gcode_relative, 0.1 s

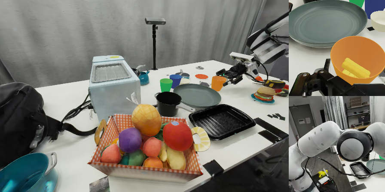R 643 -262 52, 40 78 -48, 88 -47 -2, 87. Camera 409 515 378, 67 -53 -52, -63 -77 -3

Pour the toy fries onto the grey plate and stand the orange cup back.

G91 G1 X0.0 Y0.0 Z0.0 A0.2 B0.0 C-0.1 S87.2
